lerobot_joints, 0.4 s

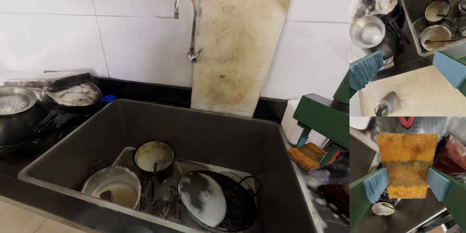R joints 59 68 -67 -96 146 65 97, 470 -392 415, -1 -1 -100, -94 -34 1, 61. L joints -22 34 -47 -125 -108 124 -33, 419 466 553, 55 0 -83, -52 -78 -34, 86. Torso joints 539. Base. Camera 136 -2 760, 83 -1 -56, 0 -100 1
{"right_j1.pos": 59.2, "right_j2.pos": 68.0, "right_j3.pos": -66.5, "right_j4.pos": -96.5, "right_j5.pos": 146.3, "right_j6.pos": 65.2, "right_j7.pos": 97.0, "right_grip.pos": 70, "left_j1.pos": -22.5, "left_j2.pos": 33.6, "left_j3.pos": -46.9, "left_j4.pos": -124.7, "left_j5.pos": -108.3, "left_j6.pos": 123.8, "left_j7.pos": -32.8, "left_grip.pos": 100, "t1.pos": 538.9, "forward.pos": 0.0, "left.pos": 0.0, "turn_left.pos": 0.0}

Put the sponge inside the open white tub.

{"right_j1.pos": 62.2, "right_j2.pos": 65.8, "right_j3.pos": -61.4, "right_j4.pos": -87.5, "right_j5.pos": 146.2, "right_j6.pos": 78.6, "right_j7.pos": 89.6, "right_grip.pos": 22, "left_j1.pos": -22.5, "left_j2.pos": 33.6, "left_j3.pos": -46.9, "left_j4.pos": -124.7, "left_j5.pos": -108.3, "left_j6.pos": 123.8, "left_j7.pos": -32.8, "left_grip.pos": 100, "t1.pos": 538.9, "forward.pos": -0.1, "left.pos": -0.1, "turn_left.pos": 0.0}
